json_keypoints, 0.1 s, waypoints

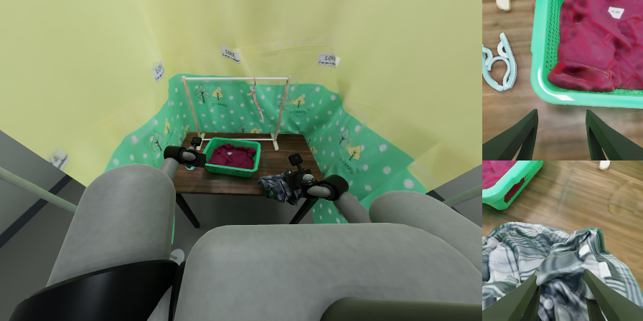R 443 -174 180, 71 13 -69, 28 -95 11, 39. L 569 269 160, 61 -9 -79, -16 -99 0, 44. Base. Camera 63 58 688, 69 -1 -72, -1 -100 0
{"right": {"points": [357.5, -190.1, 262.1, 434.8, -146.0, 176.3, 451.5, -202.6, 182.8]}, "left": {"points": [495.9, 280.1, 254.6, 564.1, 237.5, 160.0, 574.1, 300.5, 160.3]}, "base": [0.0, 0.0, 0.000]}

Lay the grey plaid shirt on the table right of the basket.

{"right": {"points": [361.4, -194.8, 268.4, 442.3, -170.1, 182.7, 447.7, -189.3, 184.7]}, "left": {"points": [496.1, 280.2, 255.6, 564.2, 236.8, 161.0, 574.4, 301.3, 161.3]}, "base": [0.0, 0.1, 0.000]}
